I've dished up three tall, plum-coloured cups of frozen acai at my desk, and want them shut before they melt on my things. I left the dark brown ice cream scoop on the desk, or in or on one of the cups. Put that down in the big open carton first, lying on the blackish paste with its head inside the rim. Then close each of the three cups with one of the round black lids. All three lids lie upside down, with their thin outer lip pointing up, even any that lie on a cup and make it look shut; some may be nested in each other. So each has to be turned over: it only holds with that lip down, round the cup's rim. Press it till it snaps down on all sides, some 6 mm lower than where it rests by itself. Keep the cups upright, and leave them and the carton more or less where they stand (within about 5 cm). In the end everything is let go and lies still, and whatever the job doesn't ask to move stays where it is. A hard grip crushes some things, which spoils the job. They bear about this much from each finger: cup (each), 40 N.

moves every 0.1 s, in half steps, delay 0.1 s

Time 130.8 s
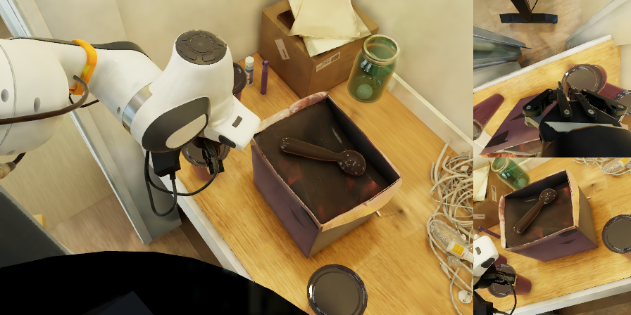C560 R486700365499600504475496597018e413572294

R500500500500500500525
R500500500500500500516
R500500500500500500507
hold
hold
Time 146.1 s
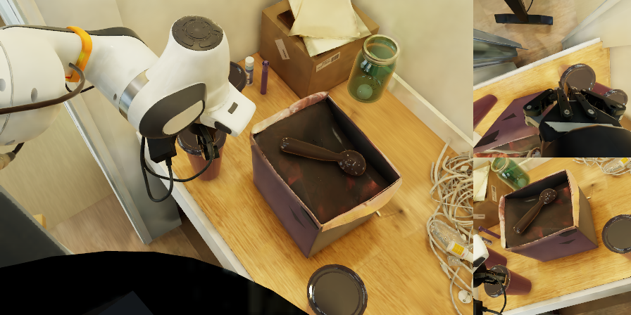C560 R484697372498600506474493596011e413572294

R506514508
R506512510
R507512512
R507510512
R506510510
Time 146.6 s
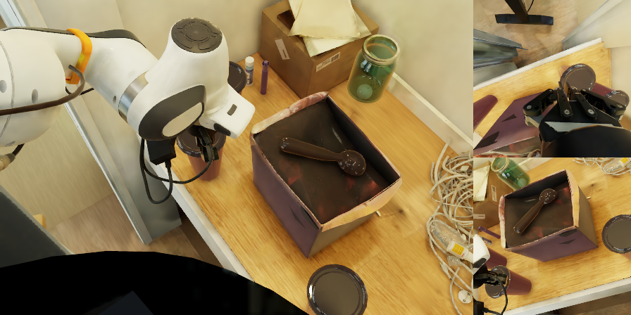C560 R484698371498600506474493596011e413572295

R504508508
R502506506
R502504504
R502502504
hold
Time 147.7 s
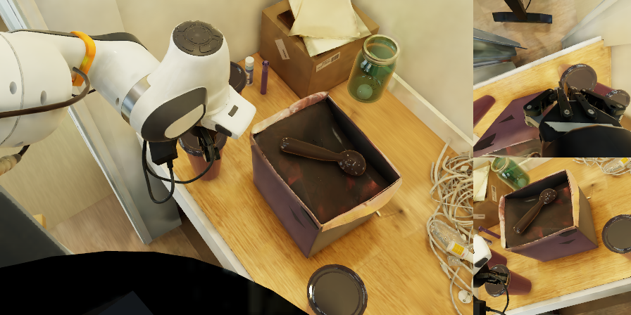C560 R484700373498600507474493596011e414573295

hold
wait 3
R498498498498500500540
R498498498498500500540
R498498498498500500540
R498498498498500500538
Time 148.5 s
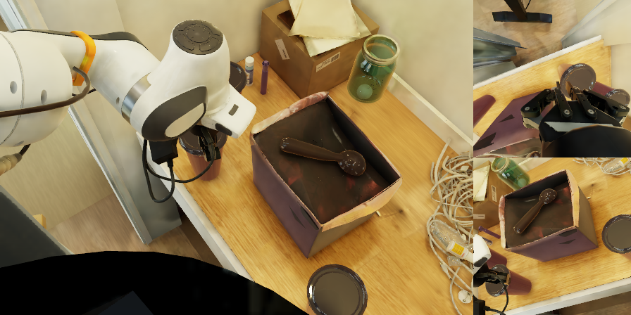C560 R485700373499600507474493596026e414573295

R498500496498500500529
R498500496500500500521
R500500498500500500512
R498498498
hold
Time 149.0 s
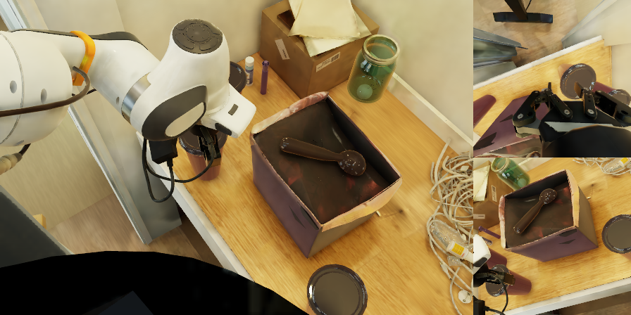C560 R484700373499600507474493596060e414573295

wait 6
R496500506
R495500514
R493502520
R495504522
R499508520
R503514514
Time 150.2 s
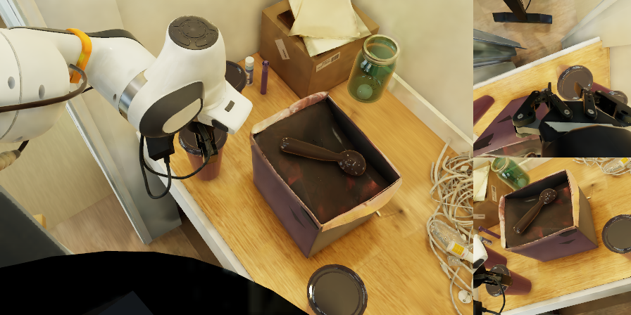C560 R483699375499600507474493596060e414573296

R506520510
R508524510
R508528508
R506530508
R508526508
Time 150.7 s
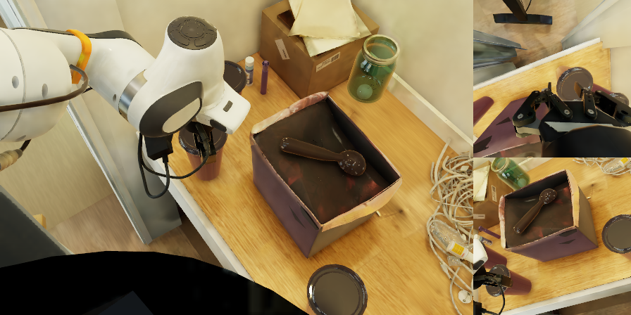C560 R482701375498600506474494596060e415573296

R508526508
R508526506
R508526506
R508524506
R508524506
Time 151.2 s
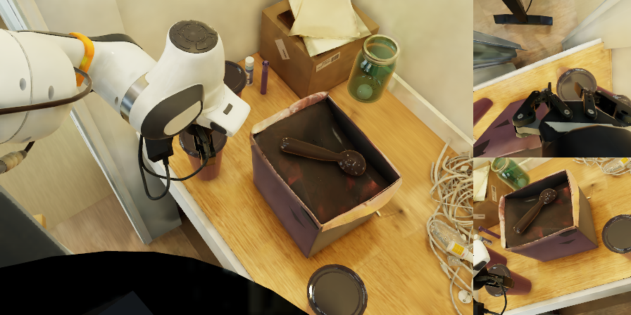C560 R482703375497600505474494596060e416574297

R508522506
R508522506
R508522506
R508522506
R504522504
R502514504
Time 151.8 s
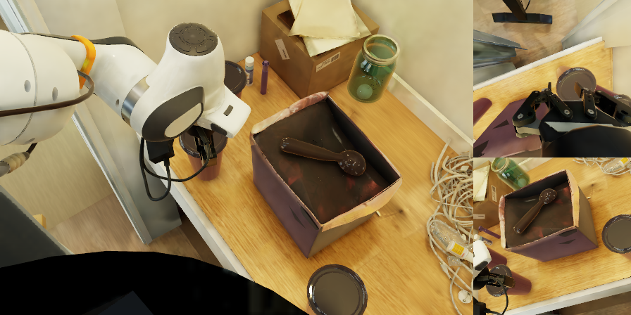C560 R482704375498600506474494596060e416574297

R500514502
R498514500
R498514500
R500482500500500502471
R500450498500500502471
R520446463498484500475
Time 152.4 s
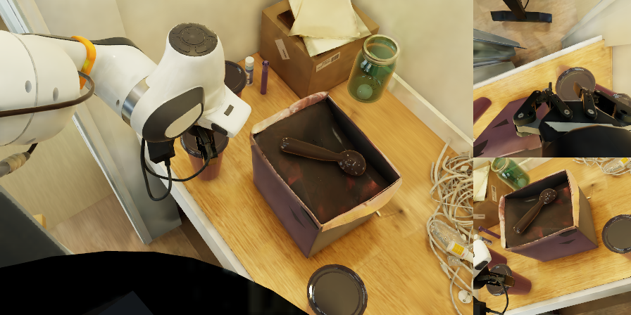C560 R483703375499600507474493596052e416574297

R538446428498468498484
R559452393496450496494
R568460370496442494500
R567468363494436494500
R561472361494434494500
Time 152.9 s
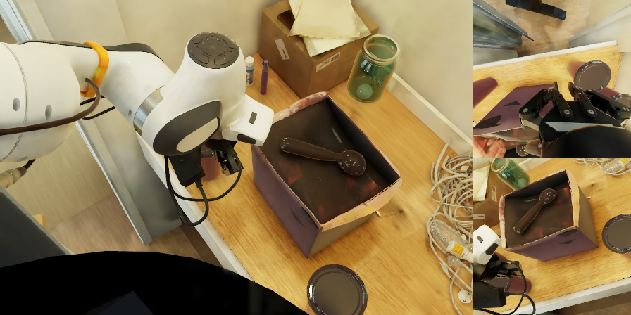C560 R494698362502600506453496588032e415573292

R559472365494432494500
R559472365492430494500
R561472367492430494500
R561472367492430494500
R564470371492430494500
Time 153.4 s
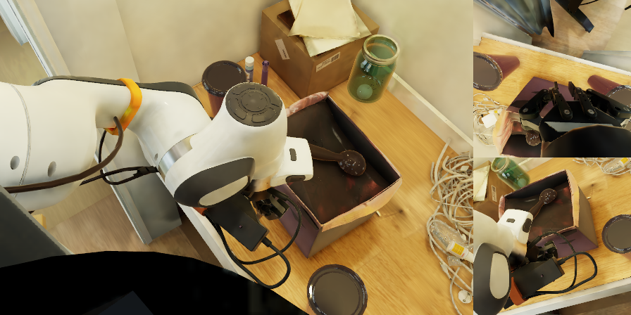C560 R509698337505600503422502562032e416572286

R568468372492430494500
R574468376492430494500
R576470376492430494500
R576478384492434494500
R575486392492438496500
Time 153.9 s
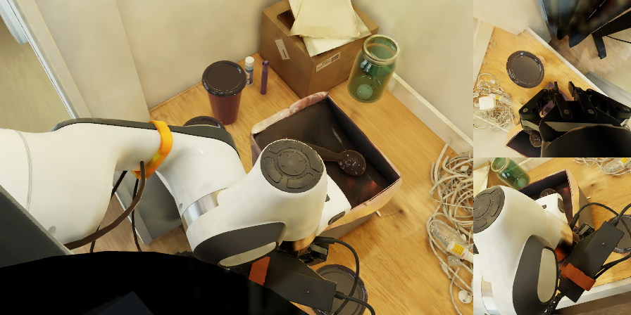C560 R522695311509600500403508524032e418572281

R555506431496456498500
R538520466498472498500
R524526495500482500500
R516522505500488500500
R514516507502492498500
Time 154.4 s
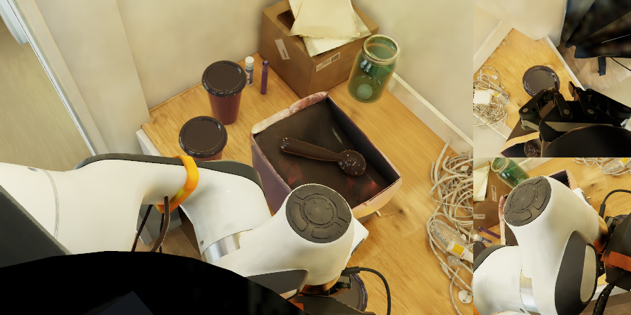C560 R528699299509600499401509504032e422574277

R516510507502494498500
R514502505502494498500
R512496503
R512494503
R512494503
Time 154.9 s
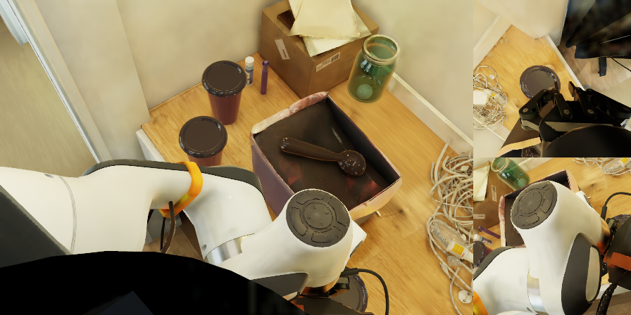C560 R529702299510600499400510503032e424575277

R512494503
R512494503
R510494504
R508494504
R506496502
R502496502
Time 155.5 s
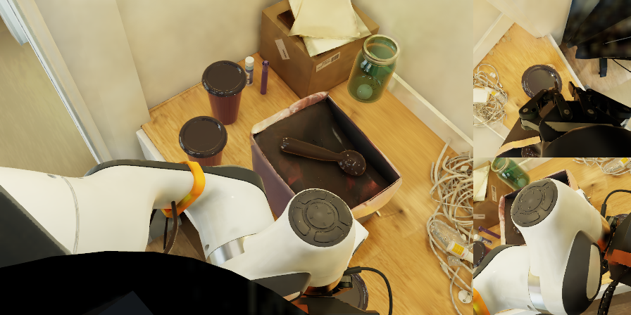C560 R530701300510599500401510500032e425576277

hold
hold
hold
hold
hold
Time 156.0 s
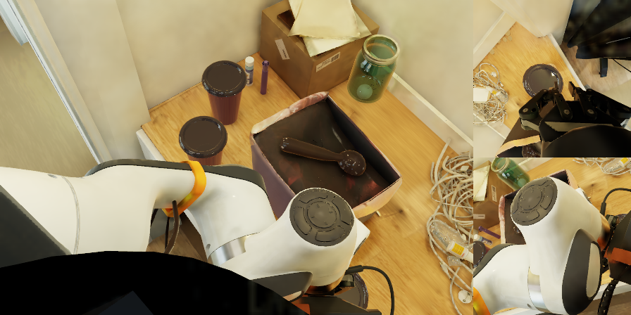C560 R531701300511599500401511500032e425576277

hold
hold
hold
R496500500
hold
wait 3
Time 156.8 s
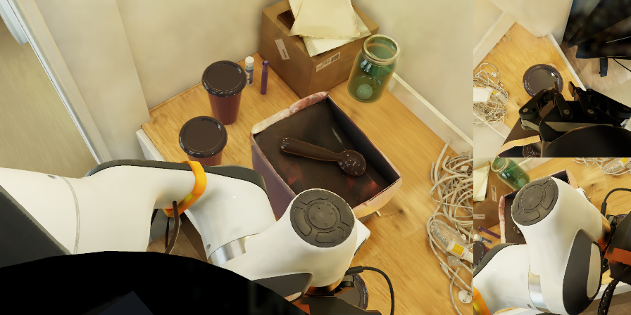C560 R531701300511599500401511501032e425576277

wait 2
R496500500500500500468
R498500500500500500468
R498500500500500500471
R498500500500500500481
R498500500500500500490
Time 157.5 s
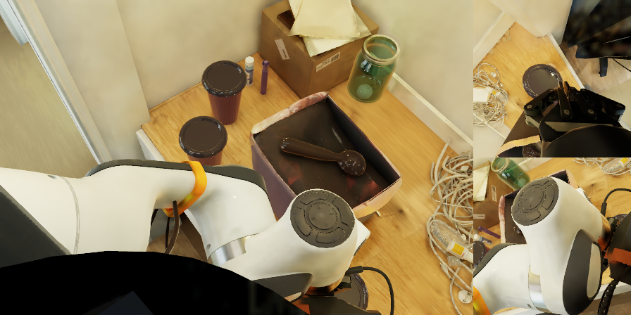C560 R530701300510599500401510500006e425576277

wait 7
R498484500
R498470500
R486466499
R476464497
R468474496
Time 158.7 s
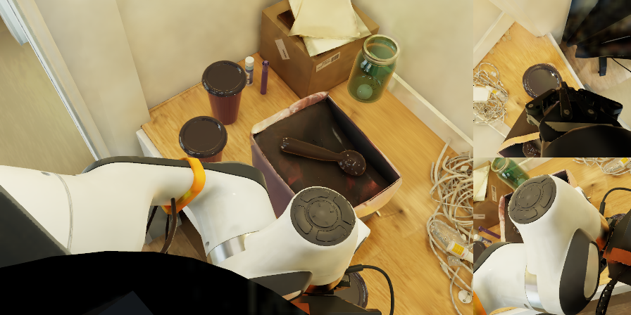C560 R530699300510600501400510501002e424575277

R464484496
R466490496
R478498495
R488502497
R498502496
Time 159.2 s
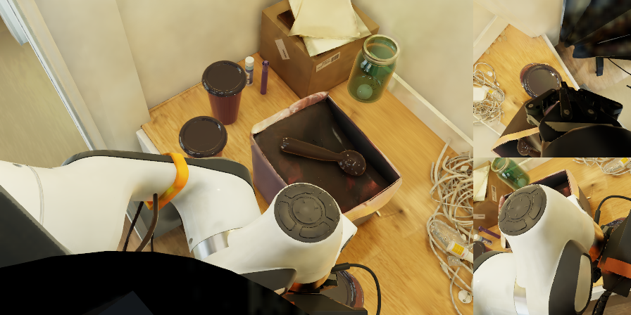C560 R524698300509600500400509500002e420573277

R504504498
R508508500
R510506500500500494498
R512504499500500494498
R514502499500500494498
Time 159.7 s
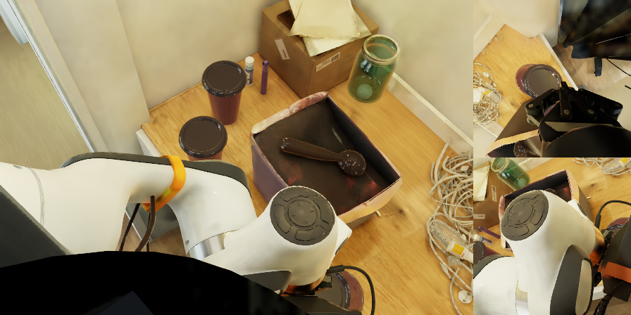C560 R522700300507600500400507500002e419573277

R514500499500500494498
R516500499500500494498
R512502499
R508502498
R506504498
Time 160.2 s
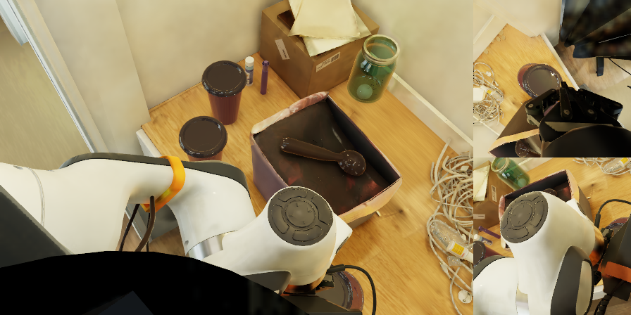C560 R523699300509600501400509500002e419573277

R504504496
R504502498
hold
hold
hold
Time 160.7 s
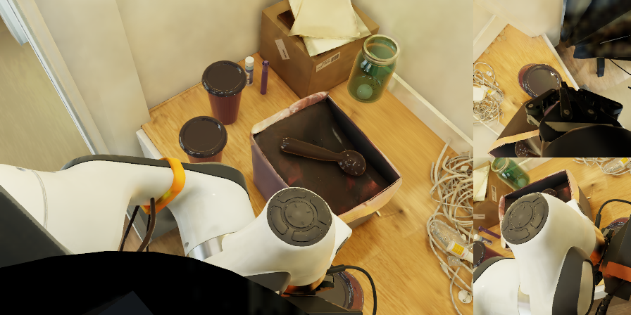C560 R524700300510599500401510500002e420573277

hold
R502500500500502500540
R502500500500502500540
R502500500500500500540
R502500500500500500534
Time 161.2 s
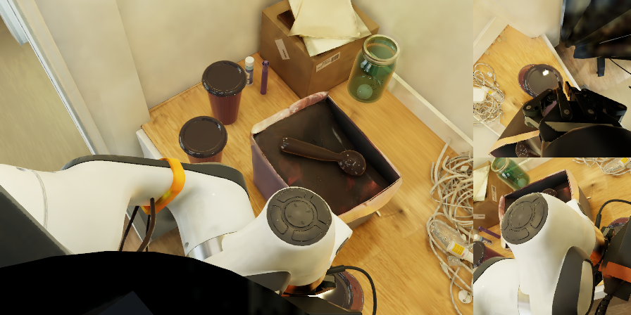C560 R524700300510599500401510501018e420573277

R502500500500500500525
R502500500500500500516
R502500502500500500507
hold
hold
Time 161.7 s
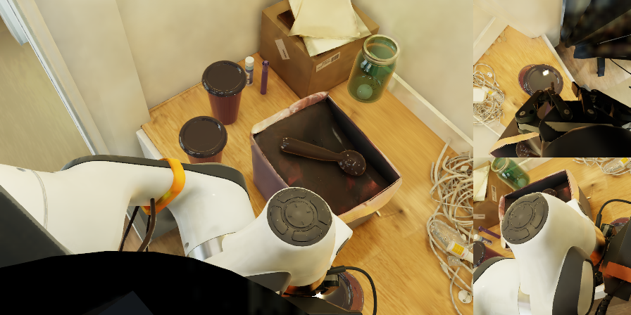C560 R524700300510599500401510501048e420573278

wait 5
R498498498488502493500
R498496496477504485500
R494496498469506478500
R486496501467508476500
R480494497469508476500
R478492493469508474500
